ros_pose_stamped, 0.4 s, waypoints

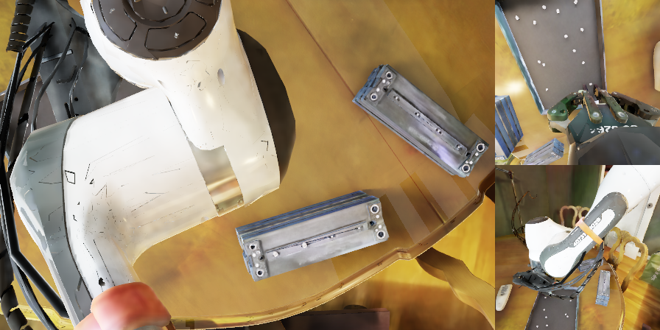R 645 229 37, 1 1 -100, 95 30 1, 22. Camera 583 223 681, -9 -15 -98, 2 -99 15
pose: {position: {x: 0.6455, y: 0.2293, z: 0.0374}, orientation: {x: -0.593, y: -0.805, z: -0.006, w: 0.001}}
gripper: {position: 0.0223}

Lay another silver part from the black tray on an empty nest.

pose: {position: {x: 0.6500, y: 0.2352, z: 0.0198}, orientation: {x: -0.593, y: -0.805, z: 0.001, w: 0.003}}
